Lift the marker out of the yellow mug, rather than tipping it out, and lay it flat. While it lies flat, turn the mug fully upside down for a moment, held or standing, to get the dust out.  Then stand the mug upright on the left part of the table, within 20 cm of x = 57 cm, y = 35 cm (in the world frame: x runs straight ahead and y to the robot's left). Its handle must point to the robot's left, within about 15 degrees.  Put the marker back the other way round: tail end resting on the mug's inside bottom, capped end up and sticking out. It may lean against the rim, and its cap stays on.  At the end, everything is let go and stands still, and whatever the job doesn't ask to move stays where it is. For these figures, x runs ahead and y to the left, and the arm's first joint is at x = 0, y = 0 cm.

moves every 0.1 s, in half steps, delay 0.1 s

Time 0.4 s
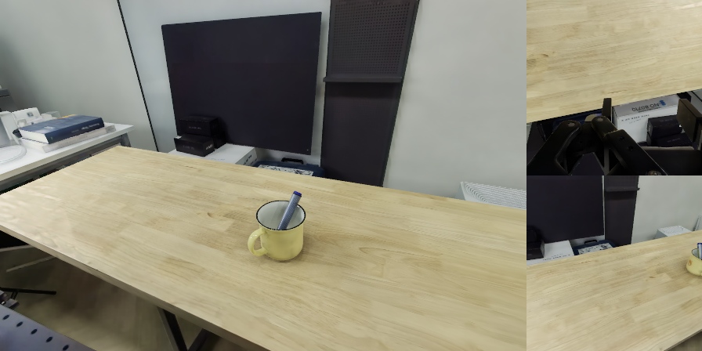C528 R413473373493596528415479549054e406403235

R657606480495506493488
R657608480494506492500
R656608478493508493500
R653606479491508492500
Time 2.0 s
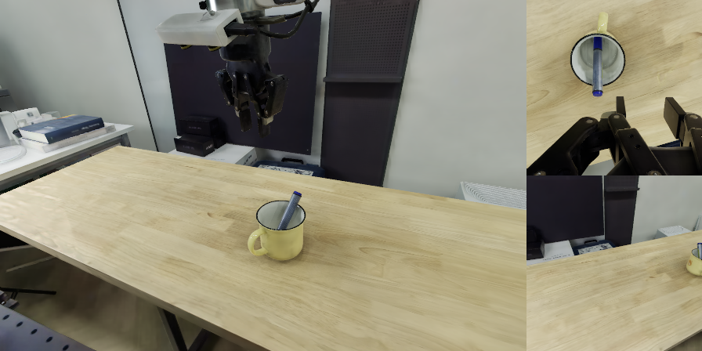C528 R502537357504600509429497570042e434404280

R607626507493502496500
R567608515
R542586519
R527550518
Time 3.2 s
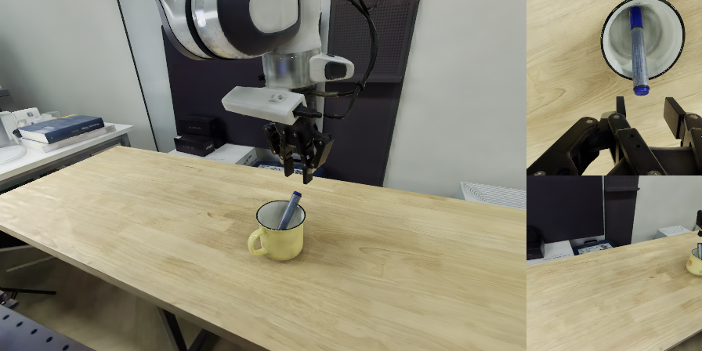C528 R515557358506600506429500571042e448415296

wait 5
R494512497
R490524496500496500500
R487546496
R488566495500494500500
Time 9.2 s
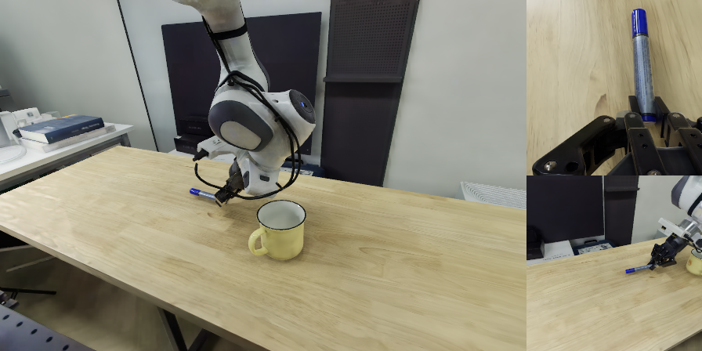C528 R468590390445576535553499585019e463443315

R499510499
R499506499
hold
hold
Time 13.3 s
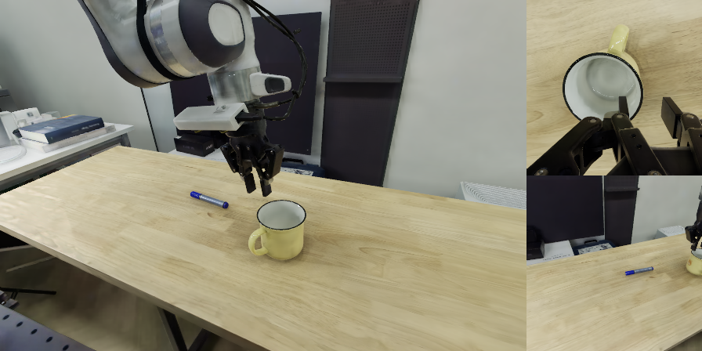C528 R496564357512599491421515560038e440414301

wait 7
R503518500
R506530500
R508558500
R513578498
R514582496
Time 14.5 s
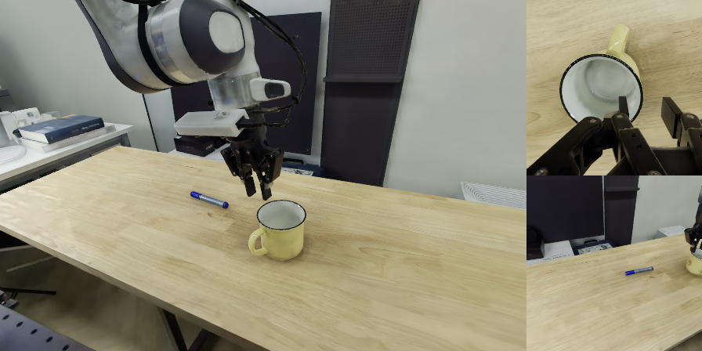C528 R496568357512599491421515559038e442416303

R517578499
R517562505
R516546509
R512528511
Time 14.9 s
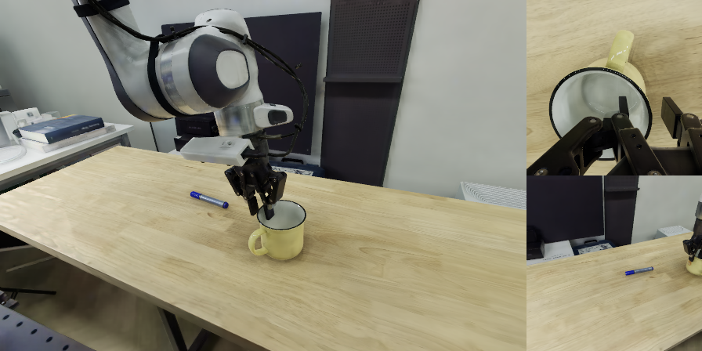C528 R497578355513599490421516559038e444421308

R508516512
R506510511
R505508510
R503508508
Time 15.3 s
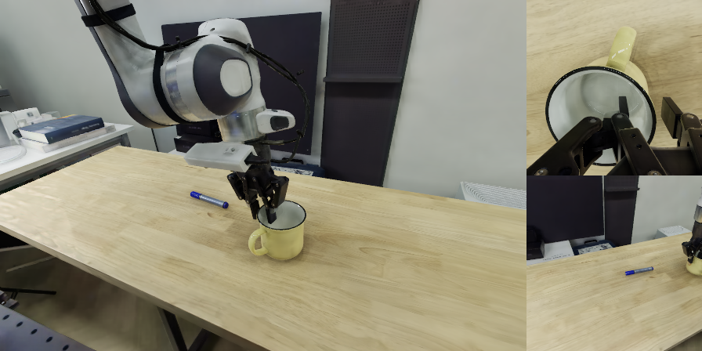C528 R498579356513599490421516559038e445423310

R503508508
R502506504
R501504501
hold
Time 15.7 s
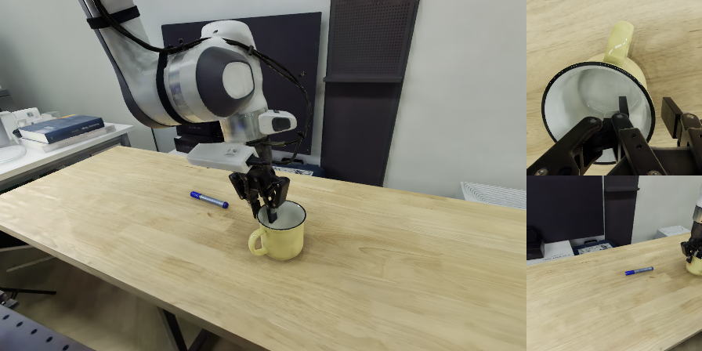C528 R498580357512599491422515560038e446424310

hold
hold
hold
R499498499499500499463
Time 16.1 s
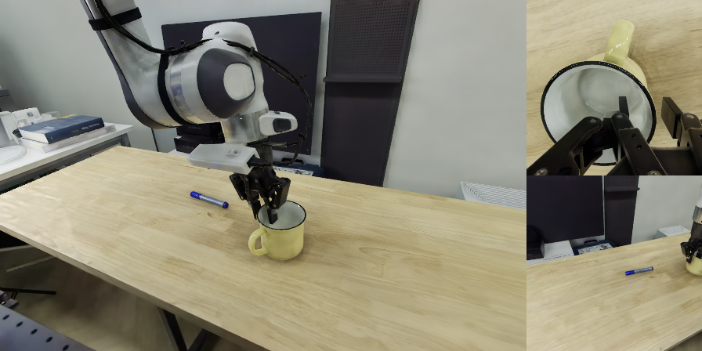C528 R498580357512599491421515560038e446424310

R499498499499500499463
R499498499499500499466
R499496499499500499477
R499496499499500499487
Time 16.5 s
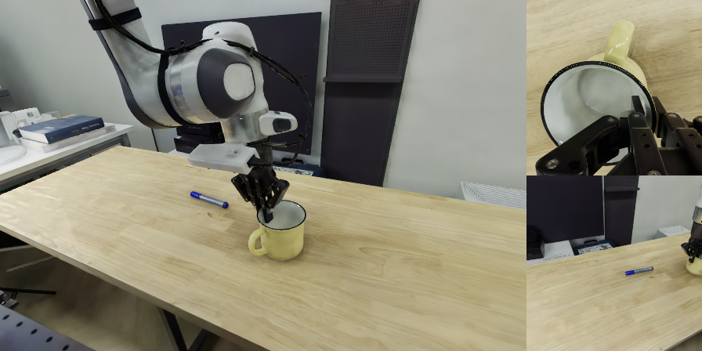C528 R498580357512599491421515560009e446424310

R499496499499500499491
R499482499499500499491
R499470499499500499491
R496436499499500504491
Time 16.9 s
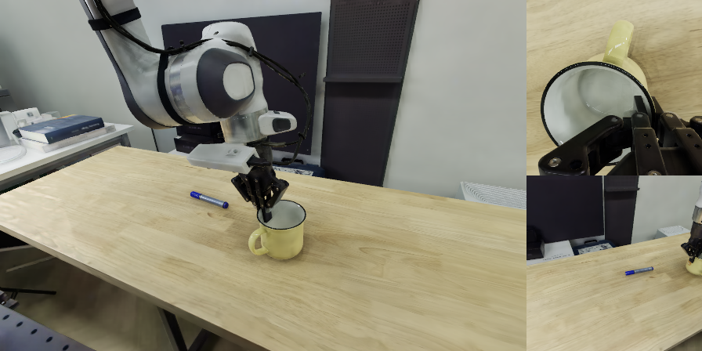C528 R498580357512599491421515560009e446423310

R494402500499502507491
R478362507502506534491
R460336515505510558491
R439332523507512579491
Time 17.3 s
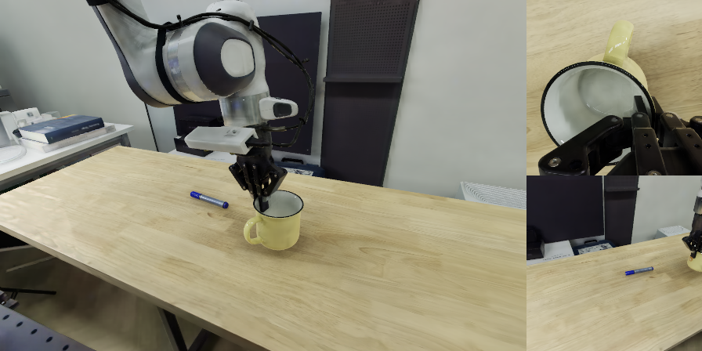C528 R494569358499599488422507562009e445419304

R429340528508512587491
R416360535507512592491
R403378542505512596491
R404390548501512600491
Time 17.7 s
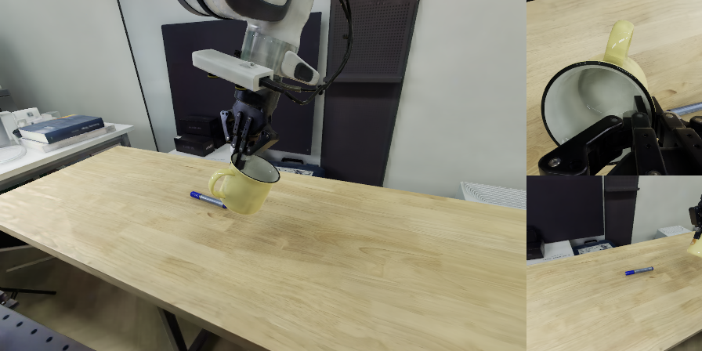C528 R481546361454588492433471568009e449415296

R408396552499510603491
R418398556496510606491
R425398557496510609491
R428394556494508612491
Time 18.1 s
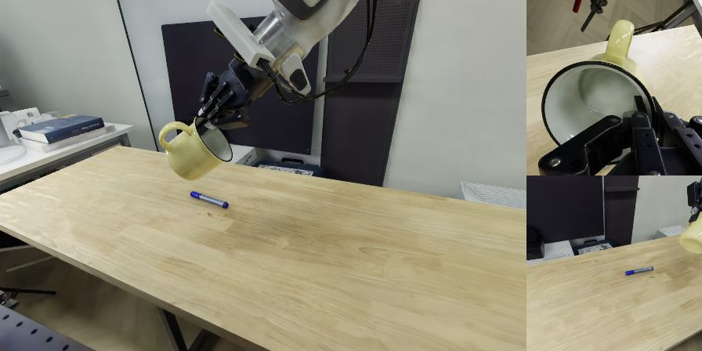C528 R464529367415553494460443571009e458423298

R432388555491506615491
R435382555487502617491
R439378553487498617491
R445374550487494620491
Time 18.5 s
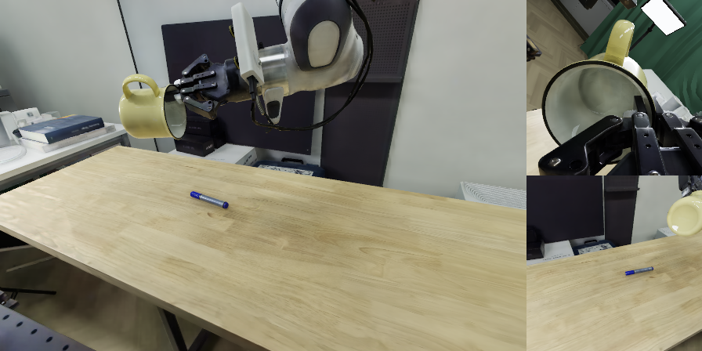C528 R450513374400497496499433574009e470438304

R450372547488492621491
R456372544490488622491
R458372541491486621491
R461372538493484622491
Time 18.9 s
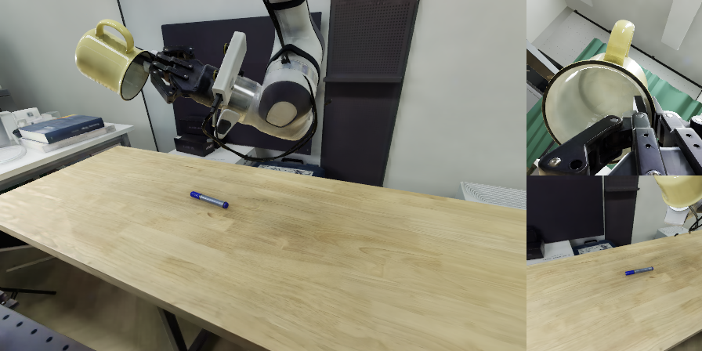C528 R439495382419441493533446577009e475454310

R464372535494482624491
R469382529496480612491
R472396526499480603491
R484420518499484579491
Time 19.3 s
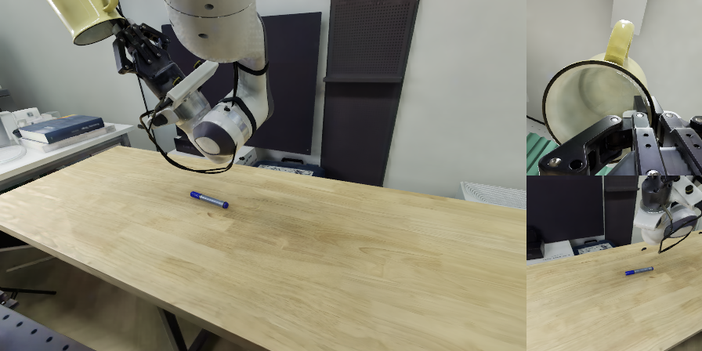C528 R431477388465407489551471581009e474465315

R495438512499488561491
R507462504499492537491
R520478499498494520491
R524488497496496510491
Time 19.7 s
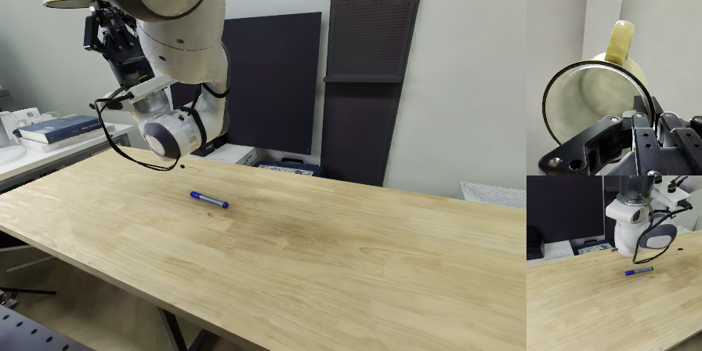C528 R427471390489401487553483583009e471469319

R521490497497496506491
R518490498497496506491
R514490496499496504491
R510490498
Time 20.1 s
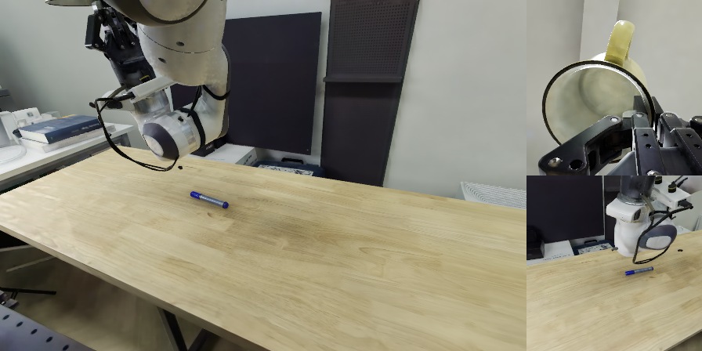C528 R430470390491401487553484583009e472470319

R504492498
R501494499
hold
hold
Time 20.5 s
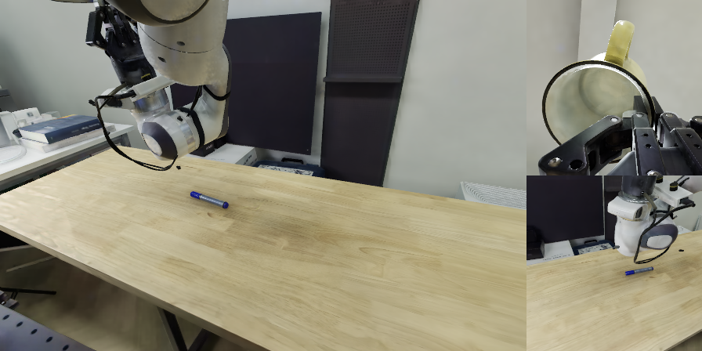C528 R430470390493401487552485584009e472469318

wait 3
R488516508498498482491
R477532514498496466491
R456568528495490431491
R435596536493486403491
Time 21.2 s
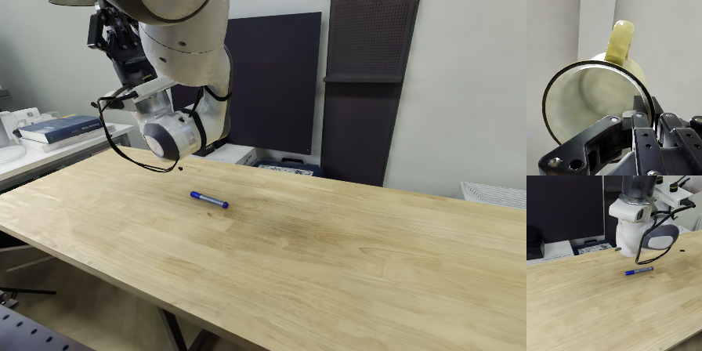C528 R429473391484402490549483585009e472469318

R423614544492482380491
R418620547491480372491
R415622550490480367491
R414624549487480368491
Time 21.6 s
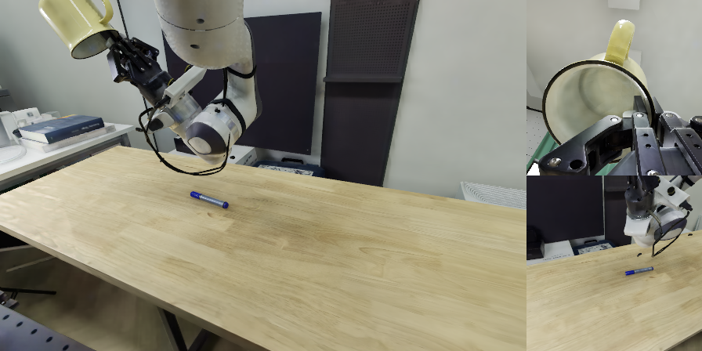C528 R420491397435424494528469591009e469463319

R418626547484482368491
R425630543481484368491
R436630539477486370491
R445630537476490371491
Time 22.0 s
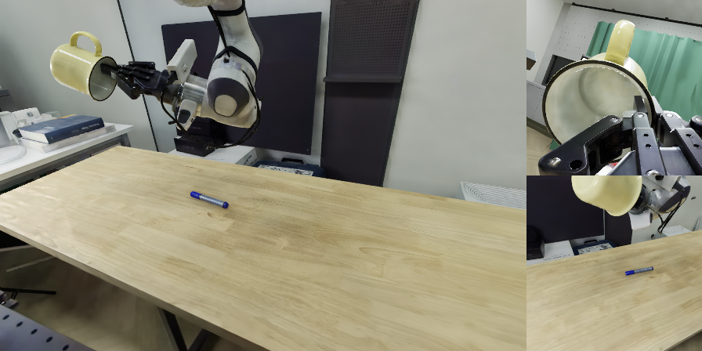C528 R409510406403478494501470595009e460450321

R457630534473494374491
R463630529473498374491
R470628524473502374491
R477626523474506375491
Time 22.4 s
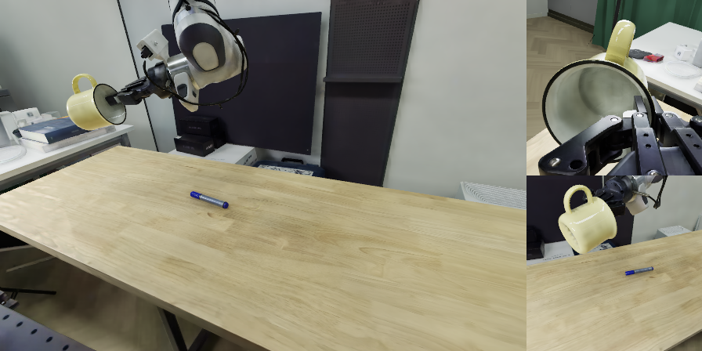C528 R402531413408539492487489598009e443437322

R487622523476508377491
R496620526477510378491
R506622527483512381491
R510624531486512383491
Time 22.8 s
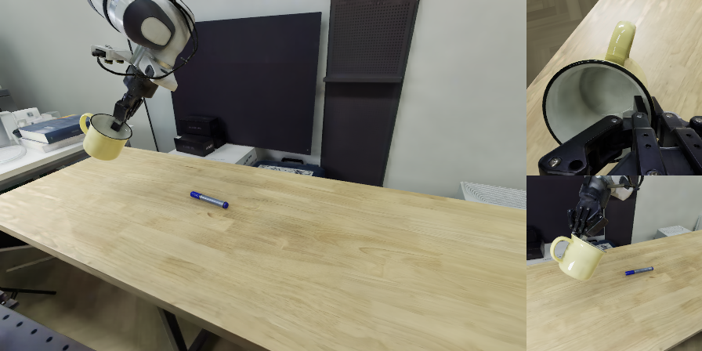C528 R399550417447584487492511599009e424431324

R512624529491510396491
R512628532495508407491
R513618536498502436491
R518604540502498459491
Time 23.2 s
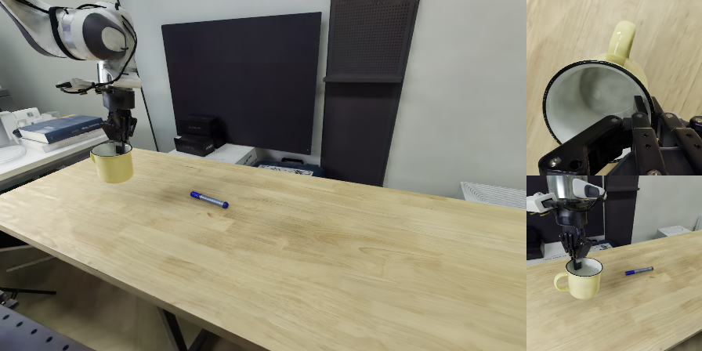C528 R397567416489598482506518598009e408436327

R522580541504496477491
R526558540505494486491
R522536536504492490491
R513524533502490491491
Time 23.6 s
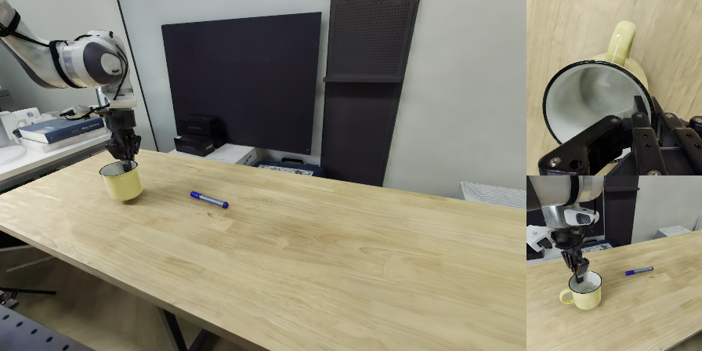C528 R399578417495598482510518598009e403444331

R506514532504490493491
R504508528504490493491
R506506527504490493491
R504504525504490493491
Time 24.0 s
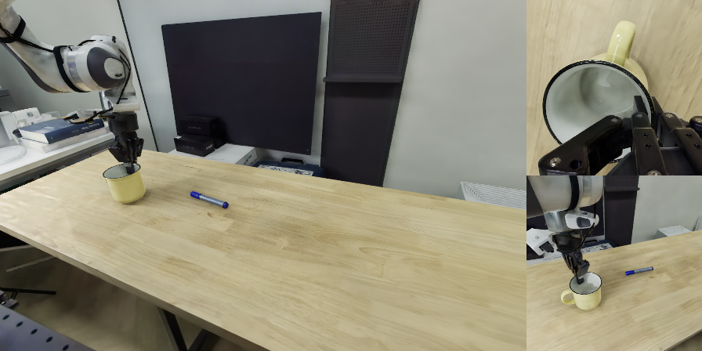C528 R399580418496598482510518598009e403445332

R504504525504490493491
R506504524504490493491
R503504521503492494491
R501504514501494496491
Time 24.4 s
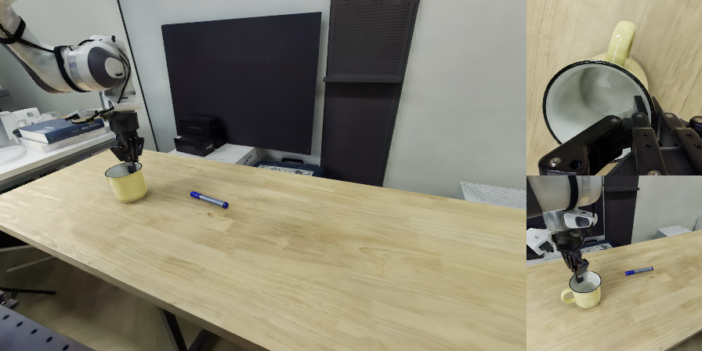C528 R400580420498599483507517598009e403446332

R499504507
hold
hold
R501504496
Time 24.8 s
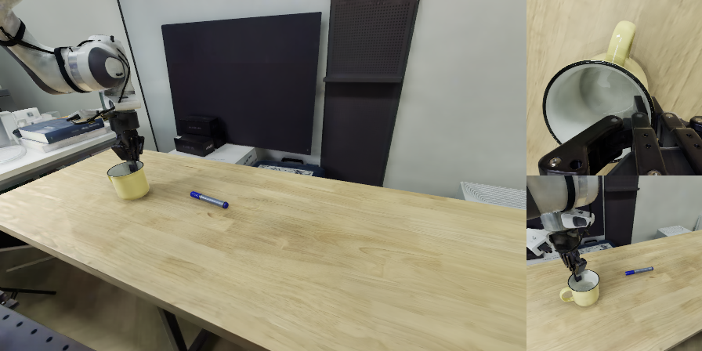C528 R400580422499599484506516599009e403447333

R501504496
R501502496
R501502496
R501502496
R503502494
R501502496
R501502496
R501502496499500501533
R501502496500500500533
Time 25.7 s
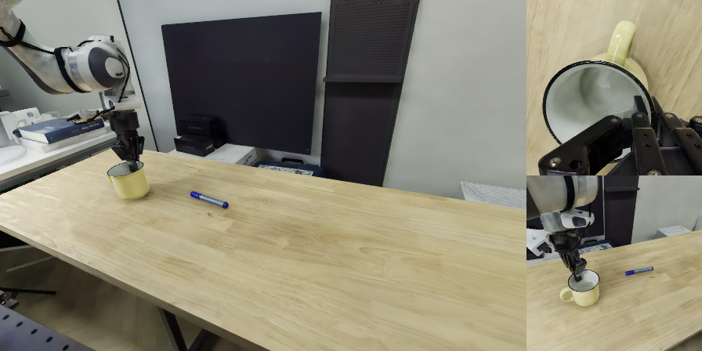C528 R400580421500599484506516598010e402448333

R500502497500500500532
R499498499501500501522
R496476504501500501512
R496454507
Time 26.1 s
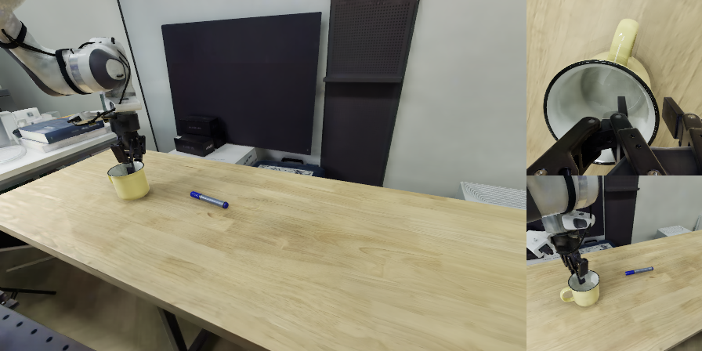C528 R400581421500599483506517598043e403447333

R503418511503484505500
R509388511502468510500
R532394497501436517500
R553414483500414524500
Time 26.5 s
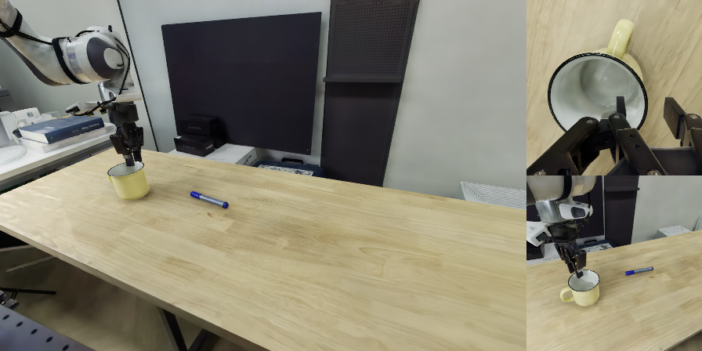C528 R401571424500599484493516598042e405444332

R566450468496398529500
R570480458495392530500
R564496455490386532500
R556500456489384530500
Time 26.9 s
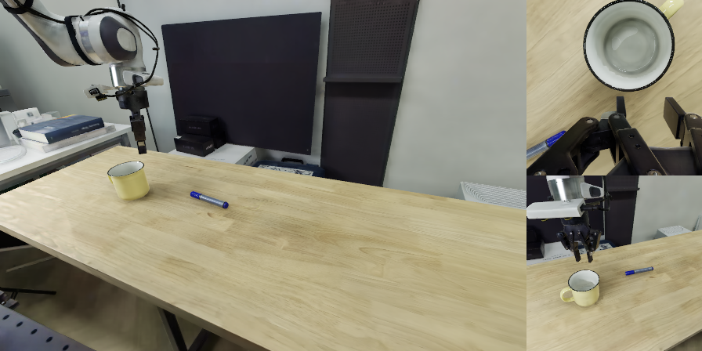C528 R412566420496598480443514581042e412440330

R550498462483382528500
R548498468482380527500
R548500479477380523500
R552504484477380520500
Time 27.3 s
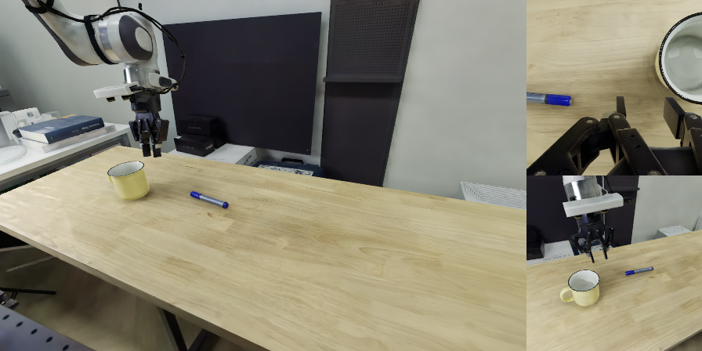C528 R421566413500595467406511532042e419441331

R556510488474380514500
R557514490472378513500
R560520489471378506500
R562526488470378503500
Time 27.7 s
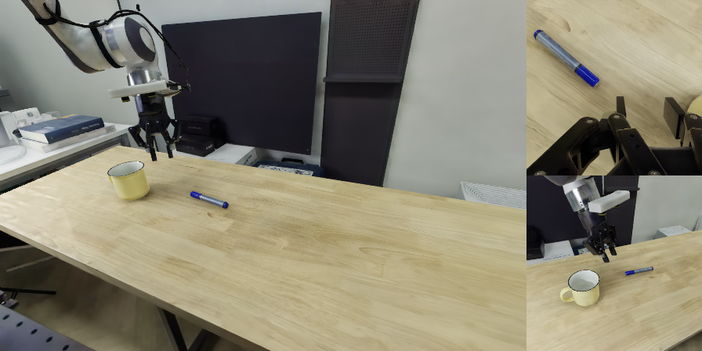C528 R431568409519589459405507470042e419445333

R553538488473386497500
R542550486474394496500
R525552490483416498500
R514550494490434499500
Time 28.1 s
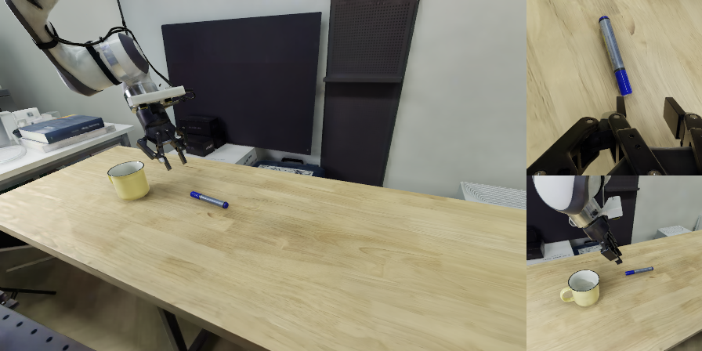C528 R439574407543582462433501426042e418448334

R506532500496458502500
R503514503500474503500
R499502507502486504500
R498498509503490505500
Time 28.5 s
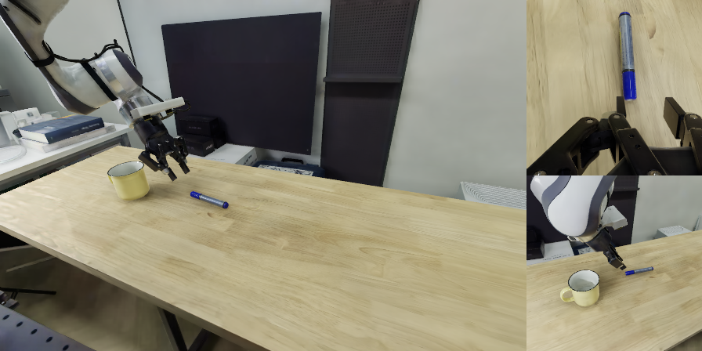C528 R440578405549580466444499417042e416449335

R498498509504492504500
R496498510504492504500
R497496506503494503500
R497494500
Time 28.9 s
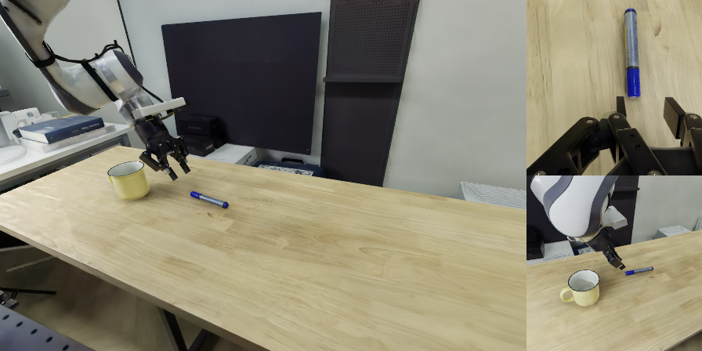C528 R440579407549581468446499416042e417448335

R498494496
R500494497
R500496497
hold
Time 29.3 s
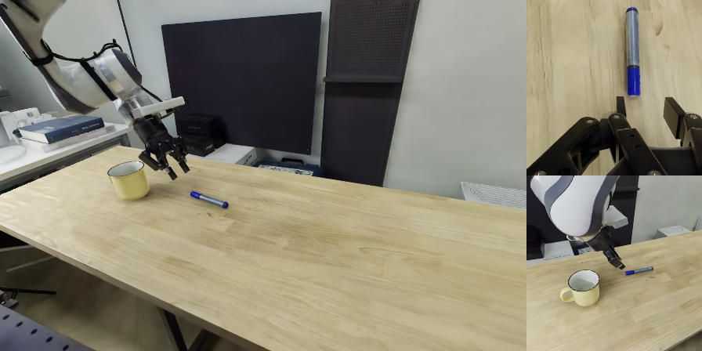C528 R440578406549582469447499415042e417447334

hold
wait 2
R508516497
R518532492
R532554485
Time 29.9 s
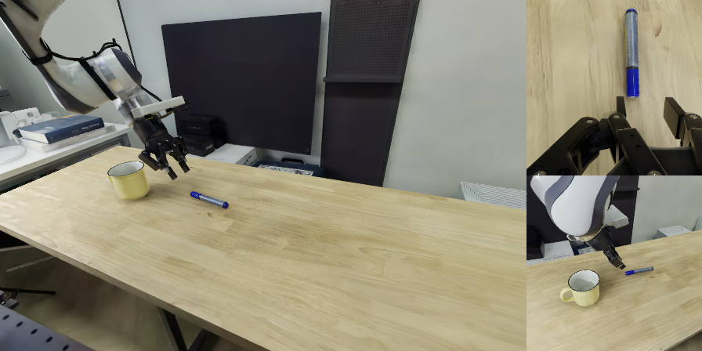C528 R441578406549582469448500415042e417447334

R543574479
R541578481
R536574484
R524558492
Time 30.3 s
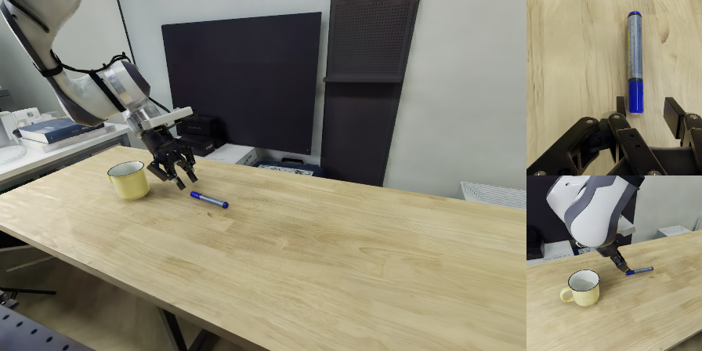C528 R447587402549581469448499414042e418450335

R515544498
R507528504
R503520505
R500516508
